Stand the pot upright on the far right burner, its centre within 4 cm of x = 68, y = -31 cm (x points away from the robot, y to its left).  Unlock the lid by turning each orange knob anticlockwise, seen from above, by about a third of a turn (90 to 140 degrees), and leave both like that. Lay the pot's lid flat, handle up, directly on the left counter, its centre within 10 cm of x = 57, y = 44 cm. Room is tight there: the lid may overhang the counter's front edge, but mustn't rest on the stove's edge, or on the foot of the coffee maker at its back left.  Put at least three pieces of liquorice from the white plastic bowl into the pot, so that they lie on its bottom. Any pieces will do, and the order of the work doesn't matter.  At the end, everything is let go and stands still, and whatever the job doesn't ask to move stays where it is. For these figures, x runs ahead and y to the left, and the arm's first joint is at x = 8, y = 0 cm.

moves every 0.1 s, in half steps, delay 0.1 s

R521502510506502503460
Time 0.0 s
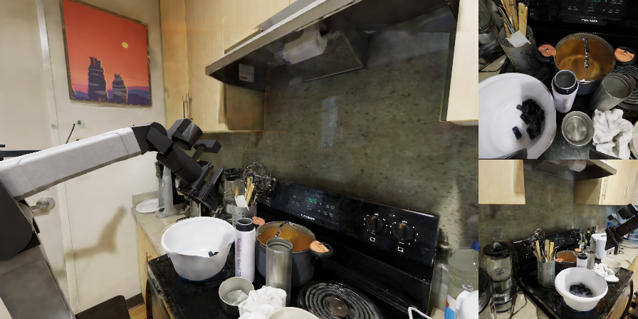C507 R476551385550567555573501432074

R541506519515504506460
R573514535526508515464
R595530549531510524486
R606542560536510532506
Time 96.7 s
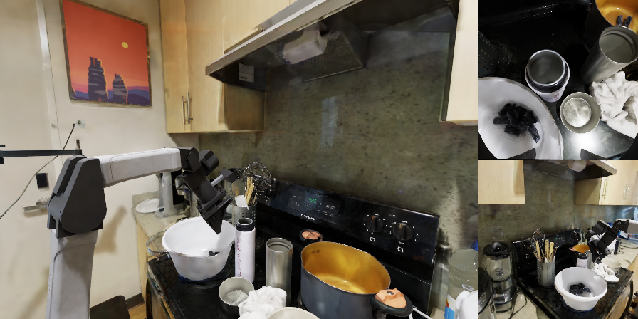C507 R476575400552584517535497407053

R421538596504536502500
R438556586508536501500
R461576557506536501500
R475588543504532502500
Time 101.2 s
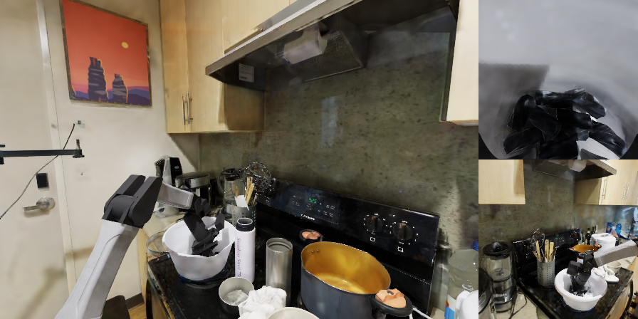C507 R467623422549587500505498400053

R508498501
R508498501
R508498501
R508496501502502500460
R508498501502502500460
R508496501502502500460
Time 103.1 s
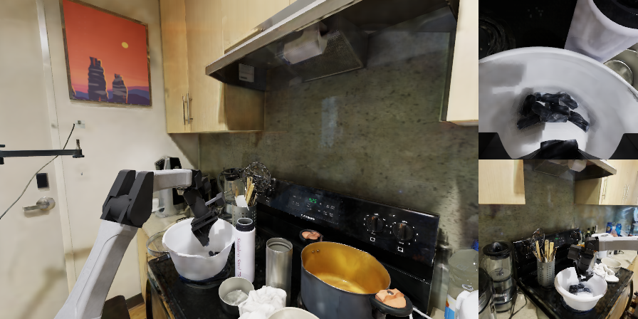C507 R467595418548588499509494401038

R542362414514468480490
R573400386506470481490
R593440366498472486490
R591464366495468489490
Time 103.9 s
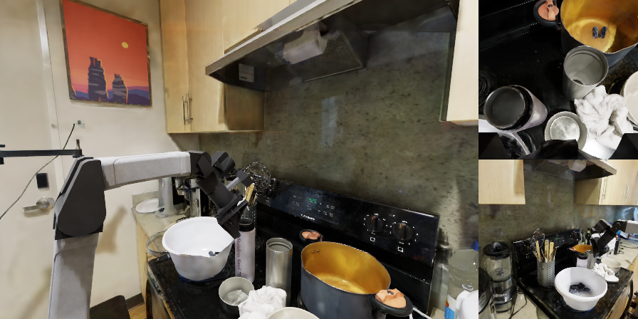C507 R500574384561578517526501403038

R596492414501478488490
R599498421501482488490
R600512446501482488490
R603524467501484490490
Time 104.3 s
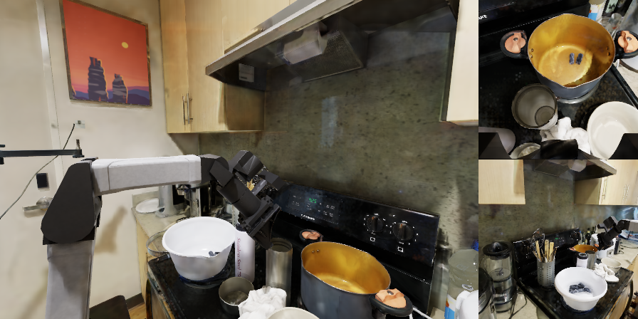C507 R519573369567572519527500404038

R602524498503484490490
R601510516505486487490
R590500525504490485490
R578496529506492485490
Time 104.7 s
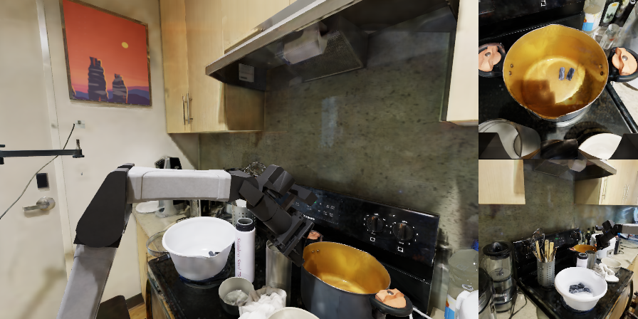C507 R539580366569569522531500405038

R545490523505494489490
R520486516503494494490
R505478511501496494490
R503476510503496494490
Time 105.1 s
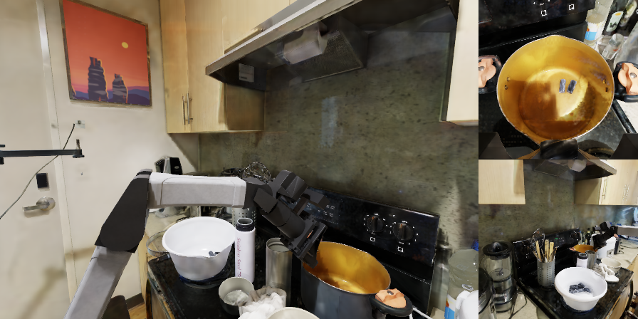C507 R545582368570567524532500405038

R501480510501496494490
R501480510502496496490
R501482508
R499484508
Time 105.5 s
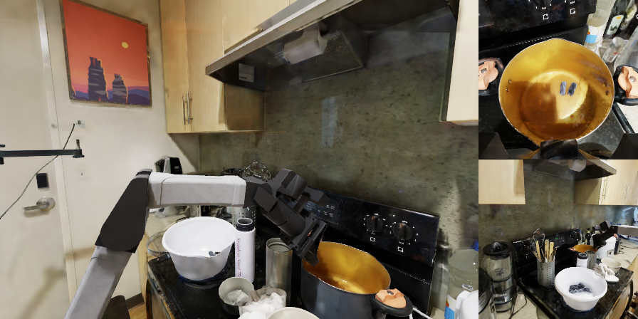C507 R546580368571565525533500406038

R495496505
R495500505
R494500503
R496500500
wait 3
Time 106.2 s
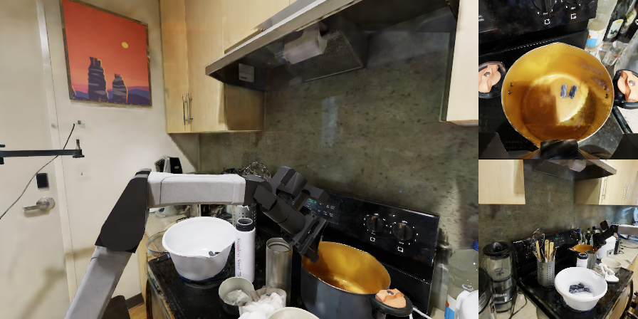C507 R546580368571565525534500406038

hold
R520504512502496498490
R539510525502490496490
R563518539503484494490
R574534543503480494490
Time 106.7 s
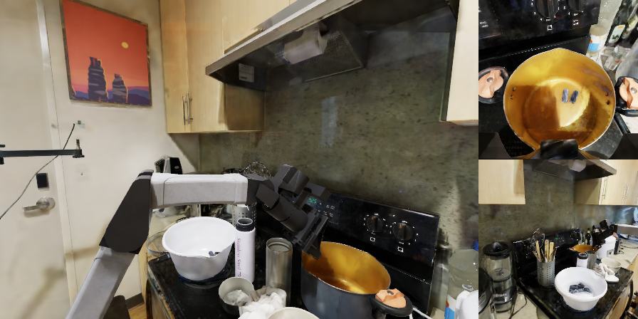C507 R549578370572563528536500407038

R576544547503478494490
R574544549503476494490
R574542545503478494490
R572544544503478494490
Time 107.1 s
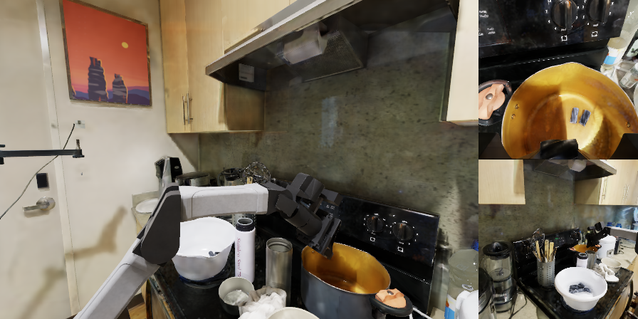C507 R563584379571559538547500412038

R563560537503482496490
R556576531502486498490
R545592521500490502490
R536598516498494502490
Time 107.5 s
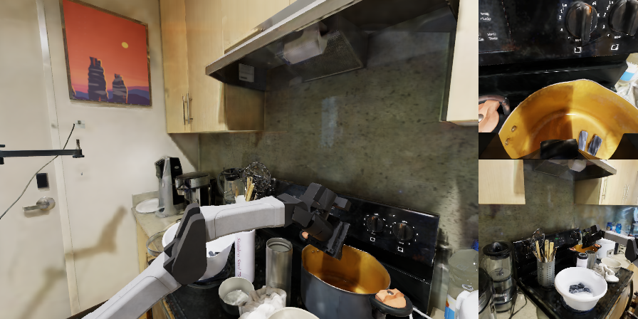C507 R572593386569557545555500416038

R528602513
R527598511
R517598508
R509610505495500511490
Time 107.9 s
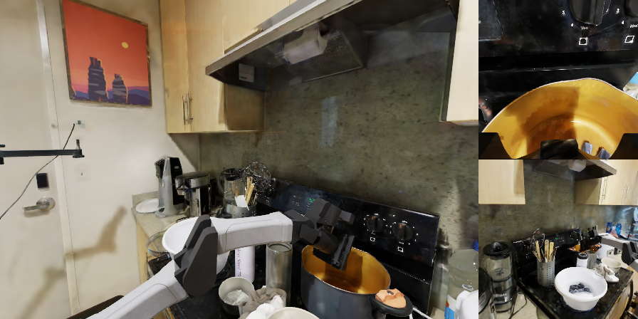C507 R576600388570554547556499417038

R502614504496500515490
R504606503495500511490
R504570502
R504540502
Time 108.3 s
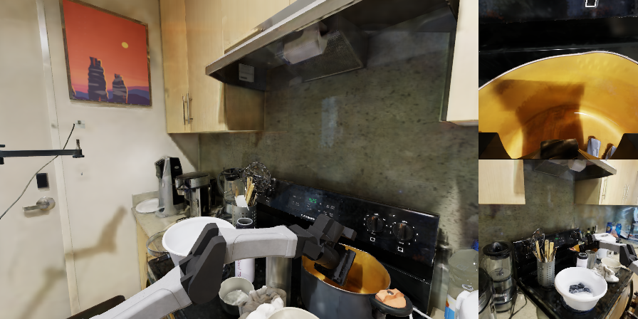C507 R578613388568557546556500417038

R500534498498502504514
R498534498498502504511
R496510497500502504511
R493486495
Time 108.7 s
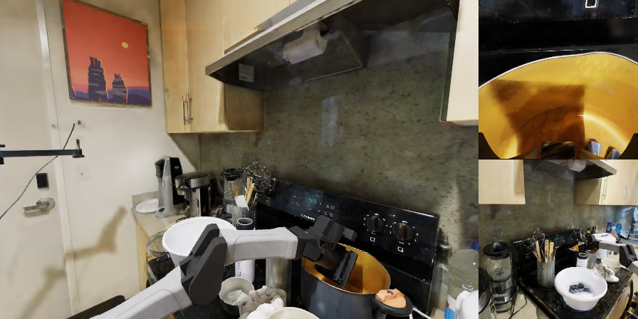C507 R578613388569556546556500417049

R485452490500502502500
R487414490503500496500
R482374484505500491500
R474344483507500489500
